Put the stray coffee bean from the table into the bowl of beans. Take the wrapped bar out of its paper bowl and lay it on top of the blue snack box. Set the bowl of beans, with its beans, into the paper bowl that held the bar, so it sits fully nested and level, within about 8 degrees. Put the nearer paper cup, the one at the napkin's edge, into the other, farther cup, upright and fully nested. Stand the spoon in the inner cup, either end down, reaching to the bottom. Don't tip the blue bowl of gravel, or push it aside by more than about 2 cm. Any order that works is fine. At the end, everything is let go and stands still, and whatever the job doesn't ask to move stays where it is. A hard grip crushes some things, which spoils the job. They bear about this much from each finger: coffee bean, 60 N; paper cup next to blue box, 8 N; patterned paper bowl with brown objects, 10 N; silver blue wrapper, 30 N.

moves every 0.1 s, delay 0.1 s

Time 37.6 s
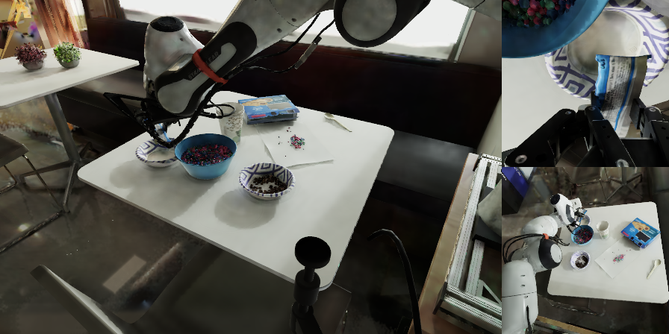C534 R433610452472591531416492446036e550510382

R504494495
R504495497
R504497499
R504500500
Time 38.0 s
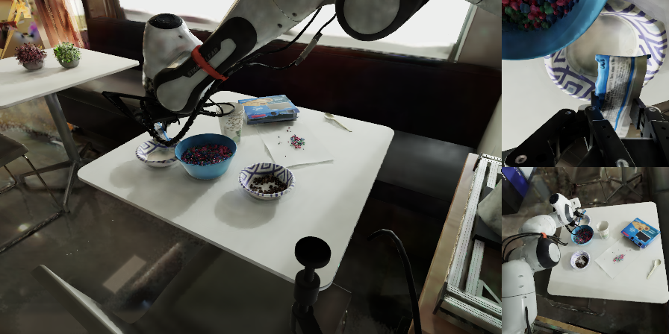C534 R433608450472591530416493446036e550508382

R502501501
R501502502
R500501502
R499501502
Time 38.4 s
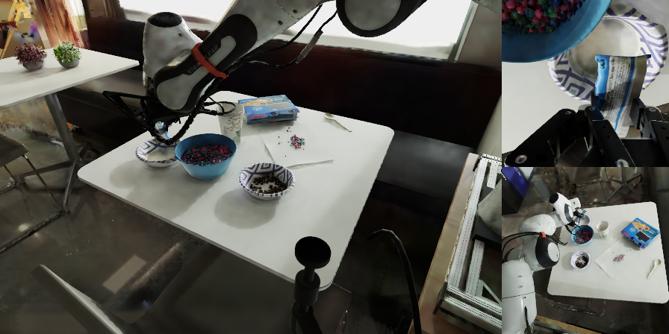C534 R434608450473592530416493447036e550507381

R499500502
R498501501
R498501501
R498501501
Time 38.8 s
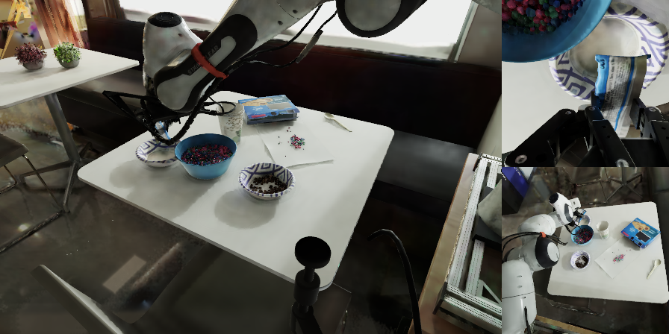C534 R434608450474591531415493447036e550507381

R498501501
R498501501
R506495508
R513489515499501500490
R529477529498503499490
R543466539496504499490
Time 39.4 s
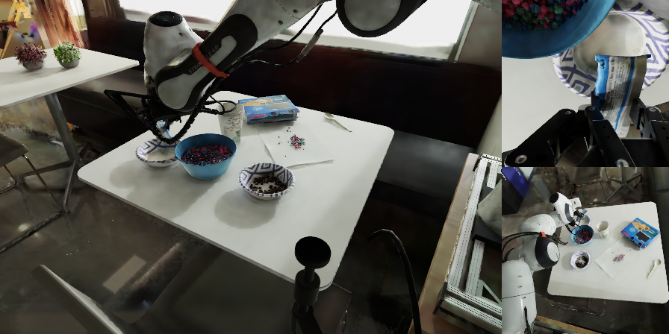C534 R436607454474591532415494448036e552505383

R555456546495505499490
R562451547493505498490
R566452543492504498490
R566455538491504498490
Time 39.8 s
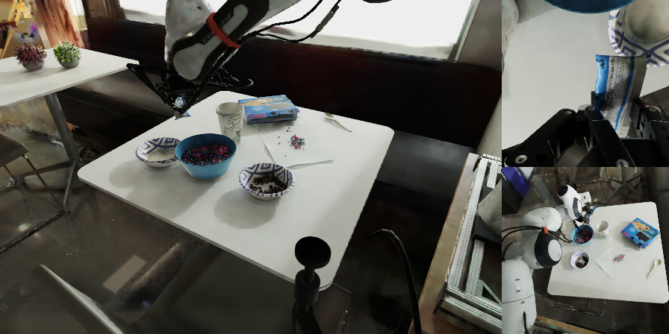C534 R452594473479592533410495457036e557494388

R566465536491503499490
R566473537491503499490
R566486539491503499490
R565495541491504499490
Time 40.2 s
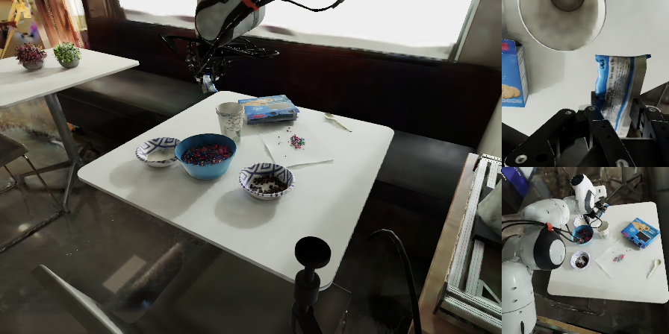C534 R473585490484594529407495465035e565485395

R562508542491504500490
R559517543492503501490
R555527543492503501490
R552535545493503501490
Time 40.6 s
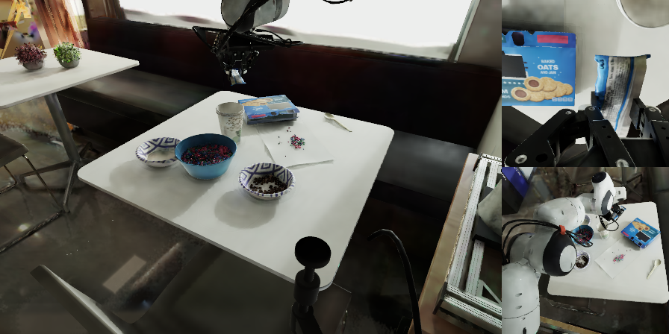C534 R495588505489596524404496473035e572485403

R548541547494503502490
R544544550494503502490
R537545547495502502490
R530544544495502503490
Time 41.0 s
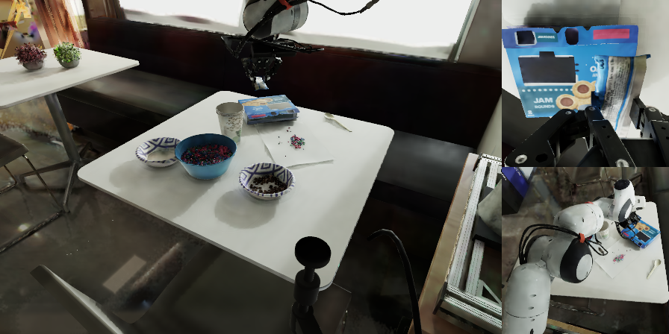C534 R514600519493598520402497480035e577493411

R514545532497500504490
R502546522498499505490
R493539512499497505490
R489531507499497504490
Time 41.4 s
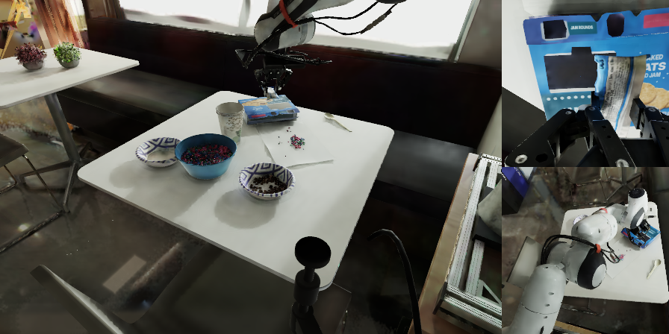C534 R521613526494598517402497483035e580505417

R488517507500497505490
R489507507500497505490
R491501506500498505490
R492499506499498505490
